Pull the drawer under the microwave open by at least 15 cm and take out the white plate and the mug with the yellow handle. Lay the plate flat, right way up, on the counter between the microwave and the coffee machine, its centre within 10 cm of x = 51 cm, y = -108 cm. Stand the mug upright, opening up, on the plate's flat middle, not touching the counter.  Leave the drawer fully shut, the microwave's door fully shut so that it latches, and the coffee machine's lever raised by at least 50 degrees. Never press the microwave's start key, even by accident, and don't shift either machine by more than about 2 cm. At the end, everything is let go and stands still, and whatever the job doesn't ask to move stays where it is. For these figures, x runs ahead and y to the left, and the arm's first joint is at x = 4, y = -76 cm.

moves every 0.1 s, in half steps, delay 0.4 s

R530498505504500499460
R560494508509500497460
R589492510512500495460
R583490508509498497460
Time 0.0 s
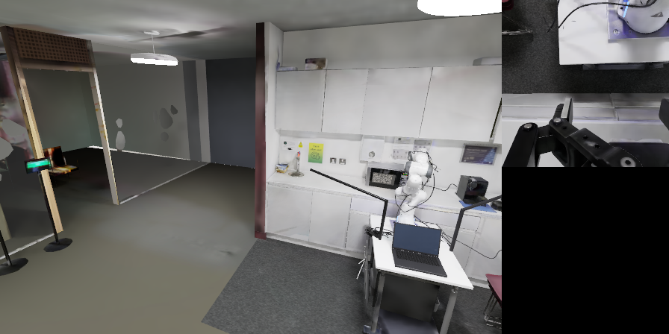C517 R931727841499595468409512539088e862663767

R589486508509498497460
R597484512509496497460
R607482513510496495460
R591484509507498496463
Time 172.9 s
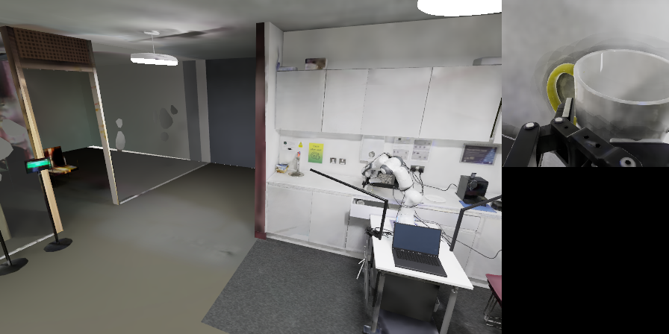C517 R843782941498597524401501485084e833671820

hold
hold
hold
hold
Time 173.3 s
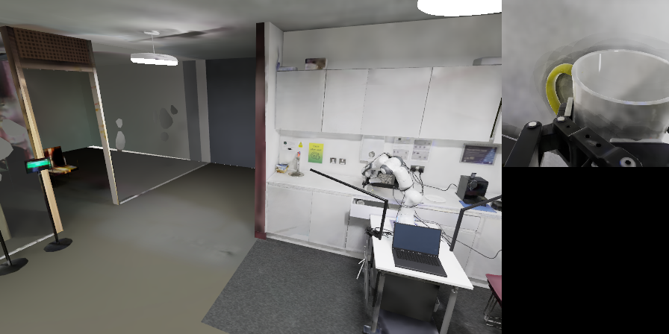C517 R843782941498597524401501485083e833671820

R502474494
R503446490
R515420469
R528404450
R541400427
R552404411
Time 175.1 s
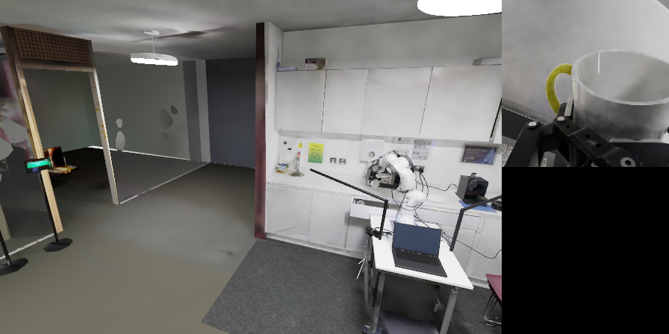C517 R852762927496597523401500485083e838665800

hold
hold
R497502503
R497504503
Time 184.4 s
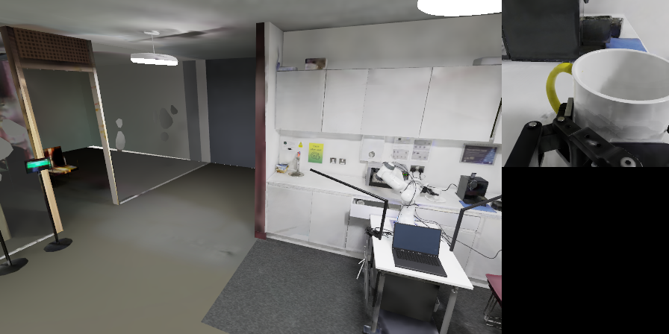C517 R999768871593523471470500405083e847703866

R500520500
R502524501
R501526502
R504528501
R506528502
R508526500
R511520499
R513516500
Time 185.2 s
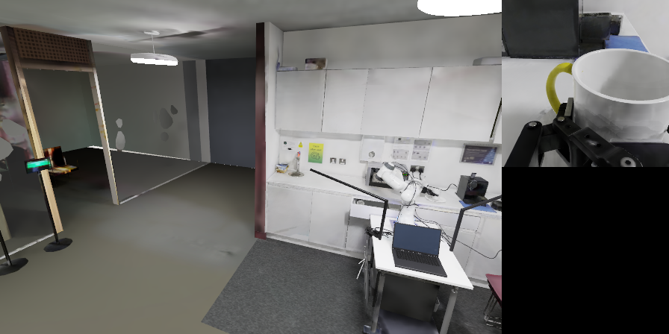C517 R999770871593524471470500405083e847703866

R513512500
R513512500
R512510502
R512510502
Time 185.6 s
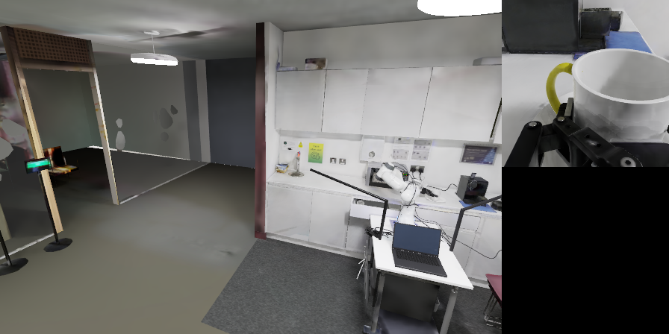C517 R999772871592525471470500405083e847704867

R511510503
R509506505
R507508506
R503508505
R499508502
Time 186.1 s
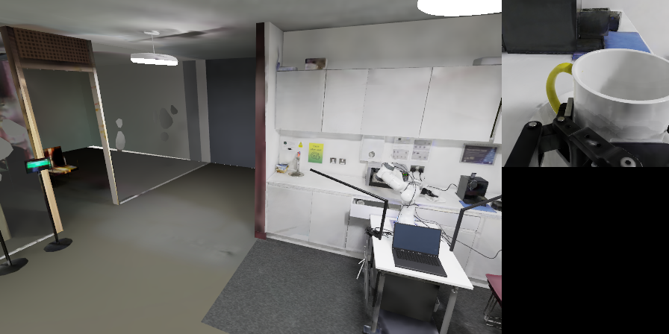C517 R999773870592524470469500405083e847705867

R498508501
R496508501
R496508501
R496508501
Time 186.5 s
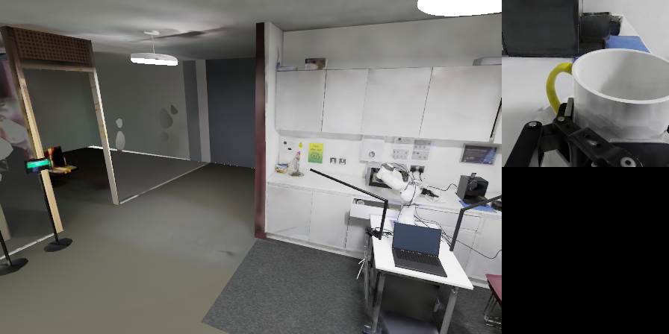C517 R999773870593521470469500405083e847708869

R496508501
R496508501
R496506499501498504514
R494504498501498504505
R487502496501498504505
R479496492
R461486490
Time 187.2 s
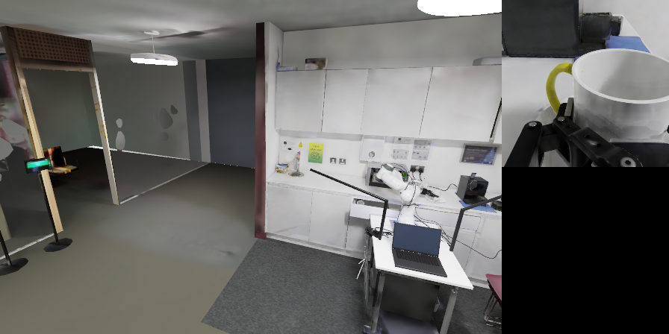C517 R999773871593521470469500405083e847708869

R442480493
R418470503
R403462504
R412462501496506499500
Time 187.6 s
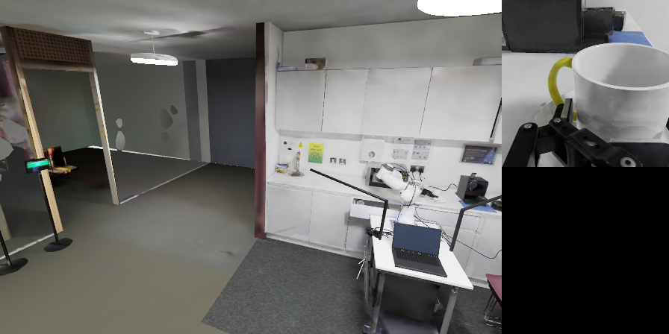C517 R999774871593523472471500404088e846708868

R410458494498508501500
R410456488499510504500
R417458484498510506500
R402444473507514512500
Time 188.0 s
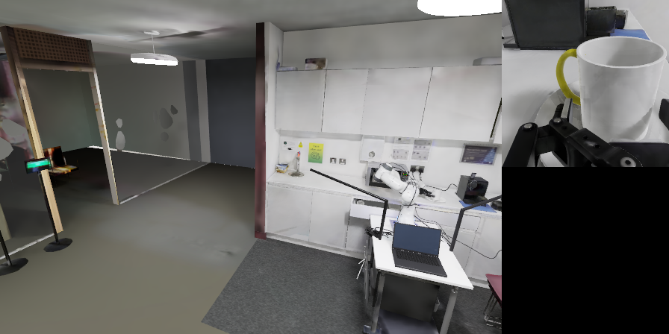C517 R994773875594523474473502404088e840705863

R386432464518520518500
R379440458522522523460
R376464455523522528460
R391492453519518529460
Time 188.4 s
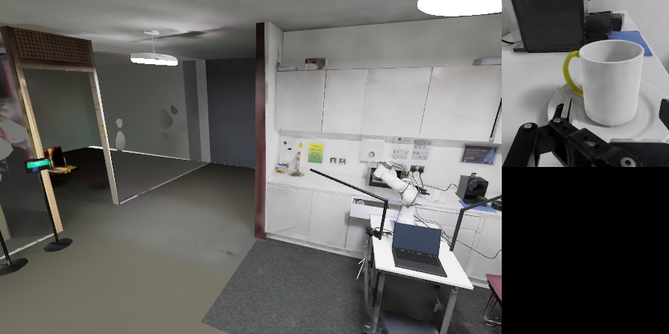C517 R983768878594523474472506404088e832697853

R396508456517520526460
R399516460518520524460
R406516464516518522460
R405516468516518522460
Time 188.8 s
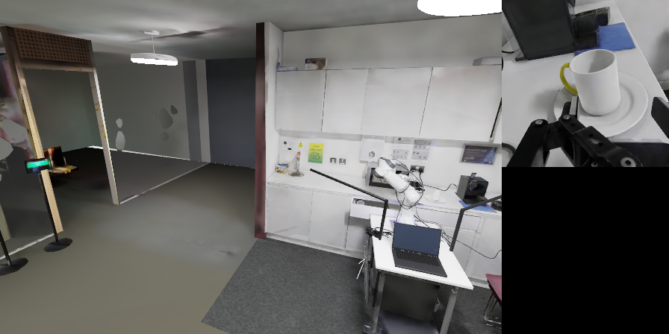C517 R967757878590532472464520409071e826684834

R401518466519520520463
R407518468517518520472
R405520469520518518482
R401520468521520519492
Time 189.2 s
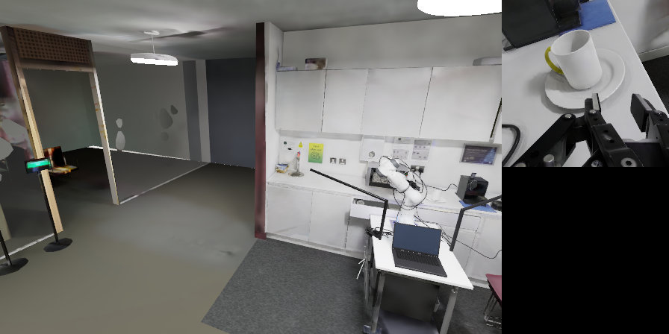C517 R953758877585545471456529415033e825678819

R408520466520520518500
R406518466520520516500
R404516465522520517500
R412514465521518515500
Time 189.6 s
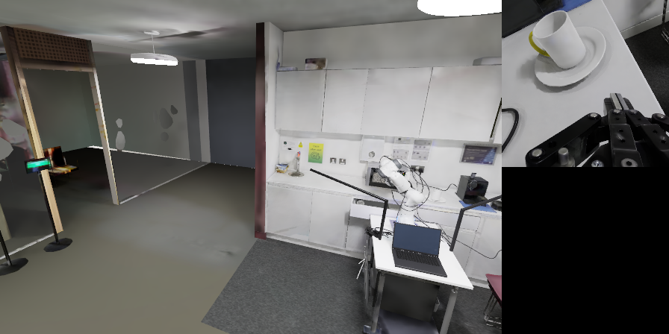C517 R940759877578556473447536423000e823676808

R408512464521518515500
R406512464521520515500
R413510462519518514500
R411510463519518514500
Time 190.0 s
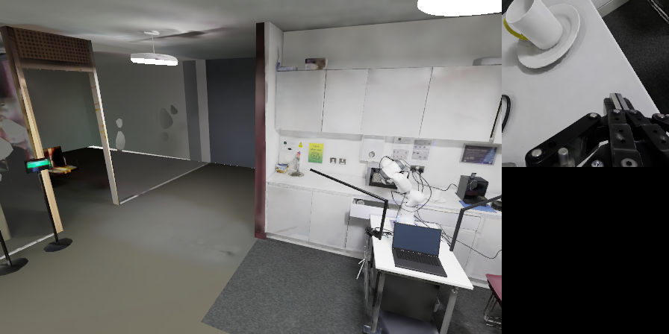C517 R926762878571567476438542434000e823675798

R409510462521518515500
R415510462519518514500
R413510464521518515500
R411512463521518515500
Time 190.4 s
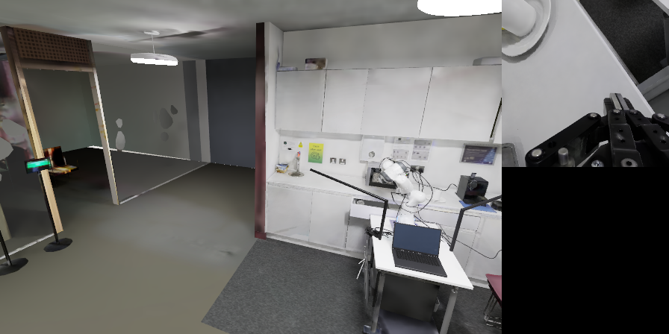C517 R913764878564575482430547446000e823677788

R417512463519516514500
R415512462521516513500
R413514462521516515500
R420512461519516514500
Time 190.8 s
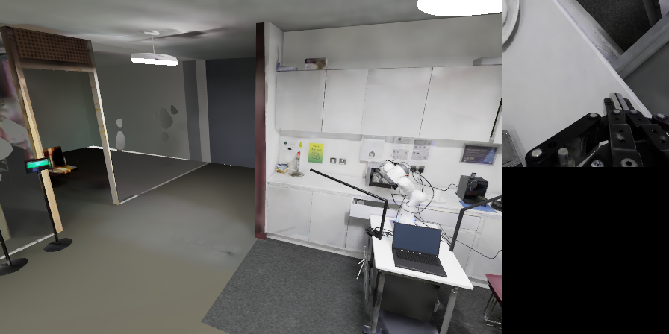C517 R899766879557582489422548460000e823679778

R418514461521516515500
R415516462521516515500
R422516462519516512500
R420522459519516512500
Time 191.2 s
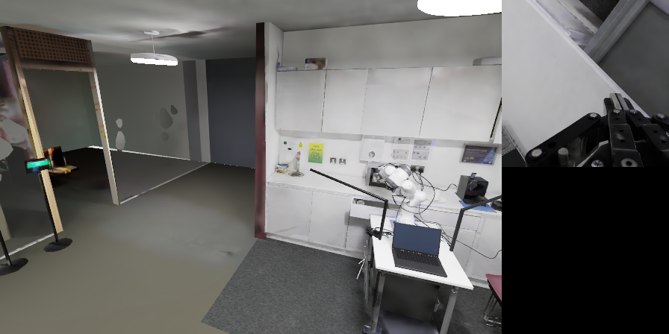C517 R885768879550587498416548473000e824683768

R419526457521516513500
R427528457520514510500e521564415
R428532455521514508500e526570414
R430534456521514508500
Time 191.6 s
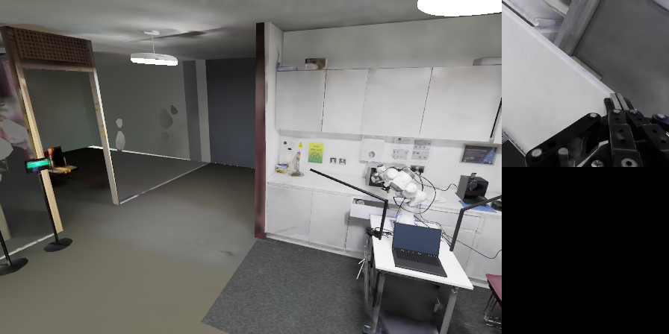C517 R872769879543590508411544487000e826688758

R433534457519512506500
R434538455519512506500
R435542453519510506500
R435544453519510506500
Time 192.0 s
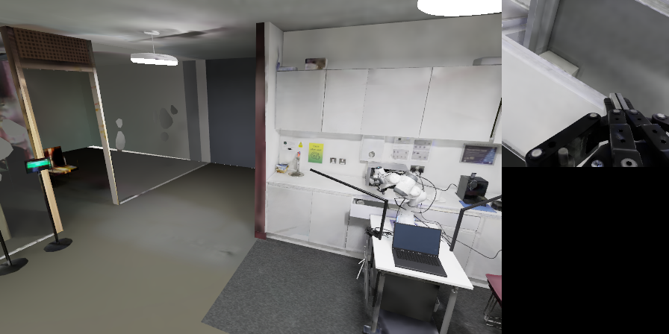C517 R858773877537592516407537500000e829694748

R437546454521508506500e552568430
R438548454521508506500e553570434
R442548456521510506500
R465534464516506503500
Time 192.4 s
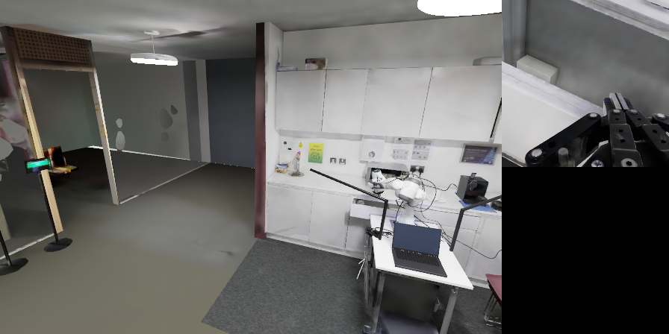C517 R845778873534591524406532511000e833701740

R465534464516506503500
R456536464515508505500
R445544461517508505500
R456534466513506504500e536552469
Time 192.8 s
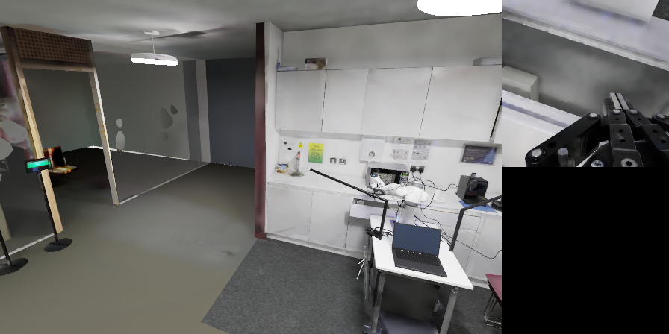C517 R833785868531590532405525520000e839708732

R461546472512504502500e526552474
R465556477512504502500
R466564480512504502500
R477564485506502500500
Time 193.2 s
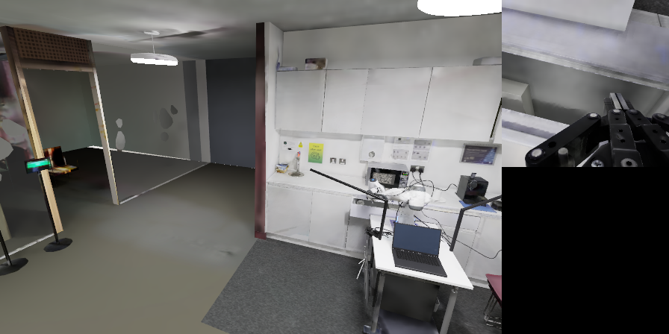C517 R825791864529588538406520527000e844714728

R490558493
R499548498
R501540502
R501534502
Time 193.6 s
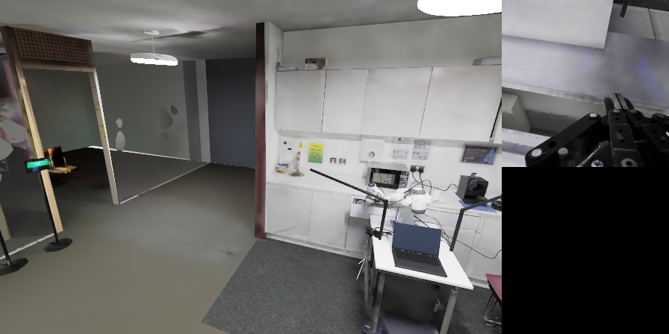C517 R818799861528586543406515531000e845720725

R500528500
R501524498
R501522496
R501522496
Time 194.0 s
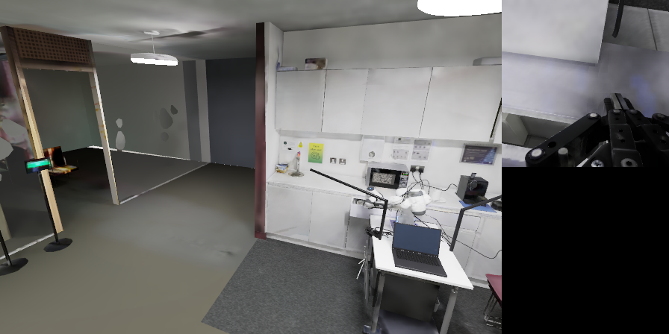C517 R817807861528585544406515532000e844723725

R501522496
R501516496
R501508496
R501504496
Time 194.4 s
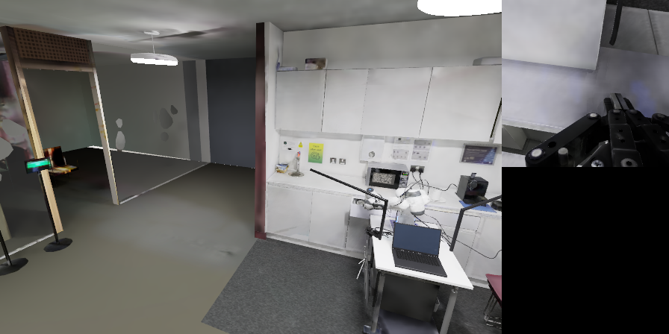C517 R817810861528585544406514532000e841724726

hold
hold
R503502497
hold
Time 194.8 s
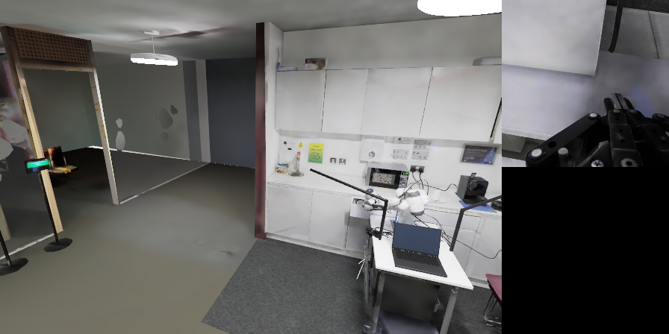C517 R817812861528585544406515532000e840724727

hold
hold
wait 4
R510498516
R517498534
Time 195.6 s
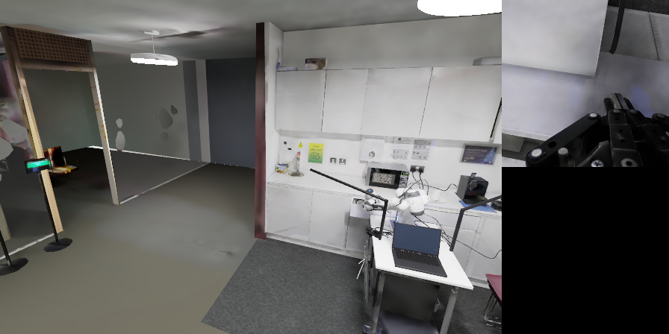C517 R817813861529585544406516531000e840724727

R528498561
R538498582
R532500576
R534498588
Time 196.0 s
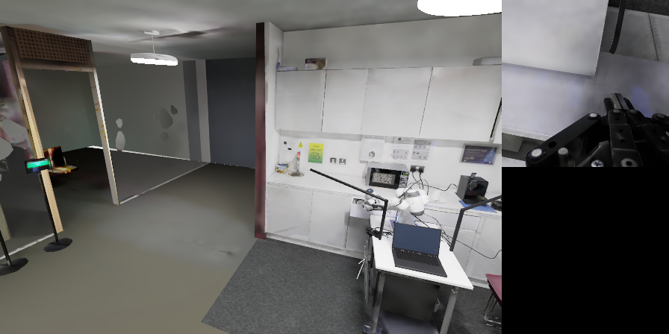C517 R817813861528585544406516530000e839725727

R538496597507500498500
R536496590507500498500
R538496597507500496500
R539494599507500496500
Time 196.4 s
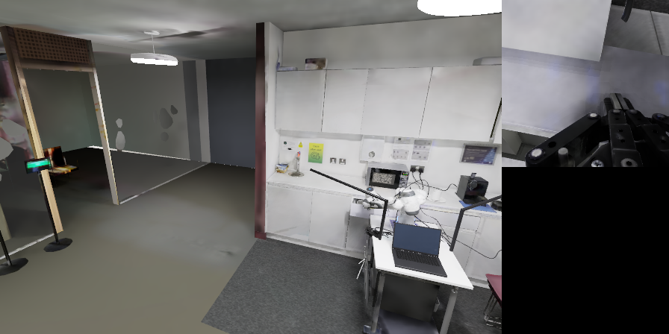C517 R821813869528587542406516530000e832726732

R535496592507500496500e427506578
R500500500500500500500
hold
R503498505
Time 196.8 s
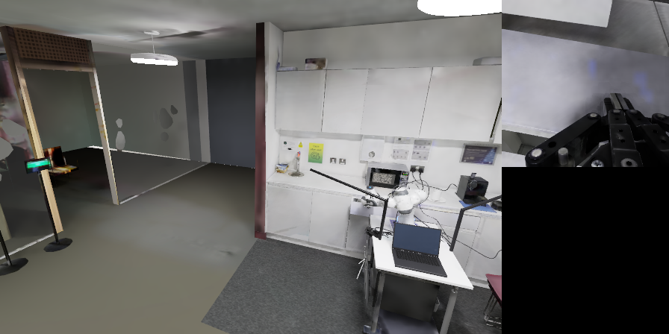C517 R825813878527587542406515529000e823727738

R503500503
hold
hold
hold
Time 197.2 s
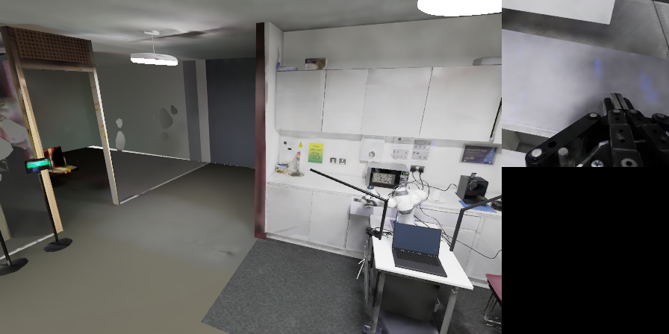C517 R825813878526587542405515528000e823727738

R512502529
R525502557
R531500572
R500500500500500500500
hold
R500498494
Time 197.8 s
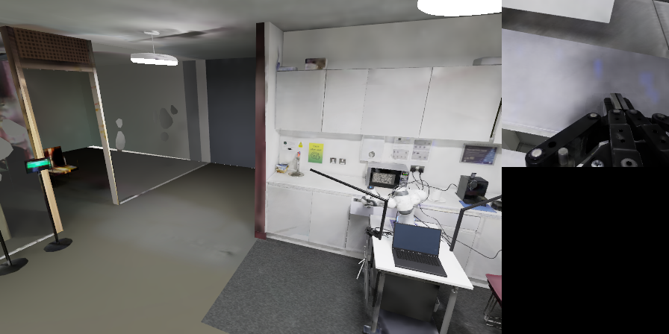C517 R825813879526587543405515528000e823728738

R500500494
R498500493e506496495
R498500493
R501500498
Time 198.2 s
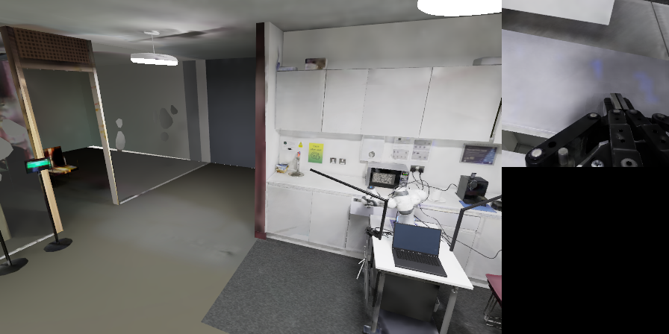C517 R825813878525587543405514527000e824728738

R501500502
R506500508
R508500515
R510500522
R510500528
R514500536
R517500543e459494540
R500500500500500500500
hold
R500500500
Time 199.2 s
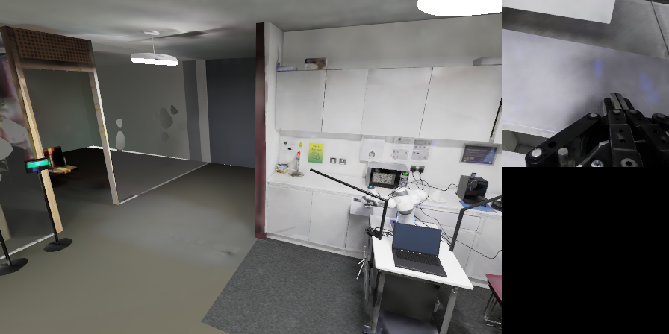C517 R825813879525587542405514527000e823728738

hold
R501500502
hold
R503500505
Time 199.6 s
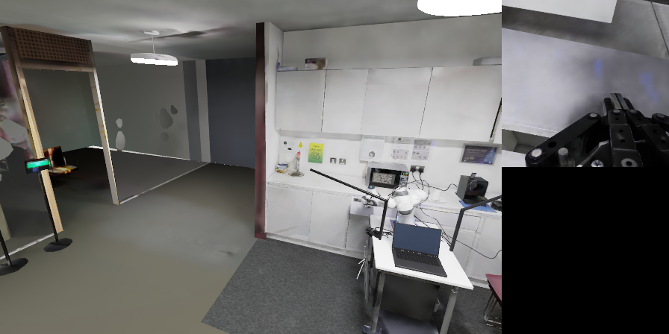C517 R826813879525587542405514527000e823728738

R504500507
R503500509
R505500512
R505500512
R506500514
R506500514
R507500517
R506500516
R506500516
R506500516
R506500516
R504500516
R500500500
hold
R502500501
R504498501
R506498502
R508498502
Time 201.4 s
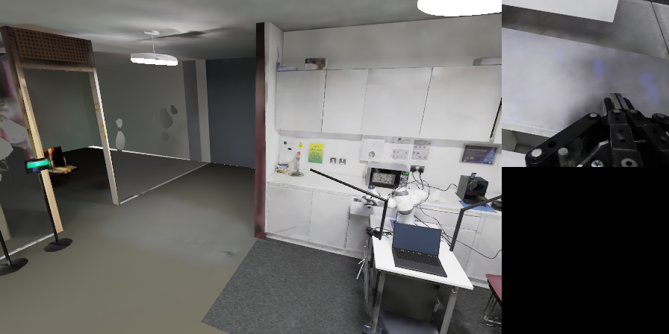C517 R826813879525587542405514527000e823728738

R508498502
R506498502
R504498501
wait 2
R503498503
R503498503
R503498505
R502500507
R500500506
R500500506e493492508
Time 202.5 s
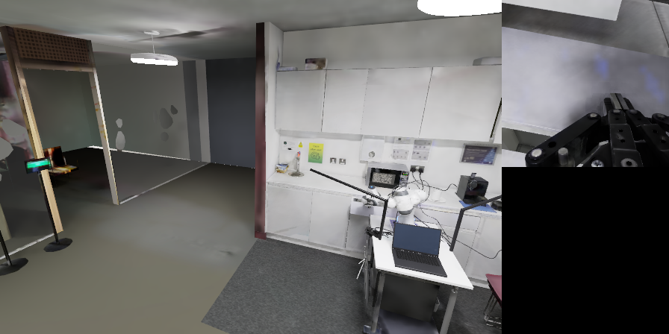C517 R827813879525587542405514527000e823728738

R500500506e493492508
R500500506
R500500506
R500500506
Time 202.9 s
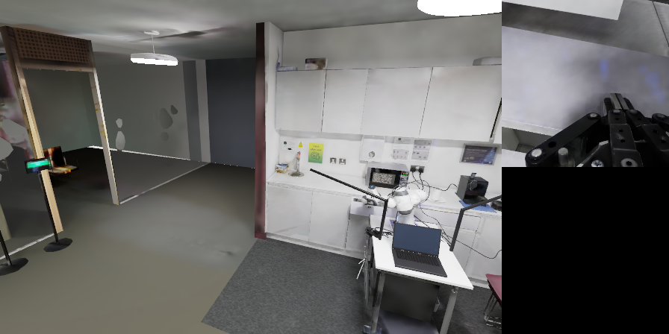C517 R827812879525587542405514527000e823728738

R500500506
R501500504
R501500504
R500500500
R500500500
hold
R497498495
R496498493
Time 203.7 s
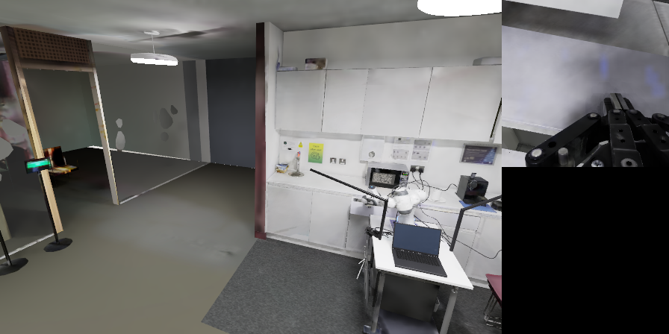C517 R827812879525587542405514527000e823727739

R496498493
R496498493
R494498486
R491498481
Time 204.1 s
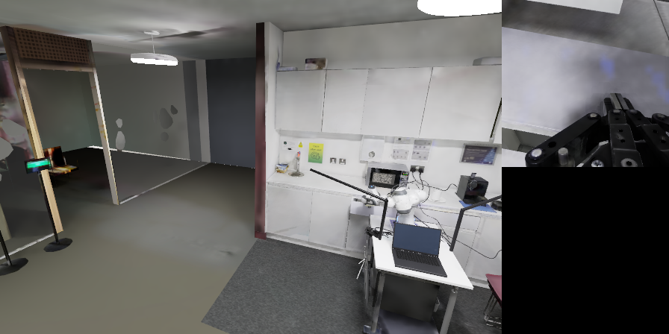C517 R828813880525587542405514528000e822727740

R494498479
R494498477
R495498475
R497498476
R502498480
R505498485
